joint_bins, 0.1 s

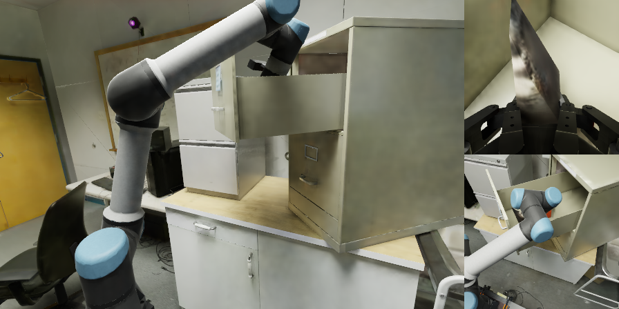R joints -227 -74 47 -40 -65 -134, 500 -181 515, 7 54 -84, 99 -13 -1, 35. Camera -228 -553 563, 81 53 -23, 54 -84 -6

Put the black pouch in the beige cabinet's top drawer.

128 128 128 129 128 128 0
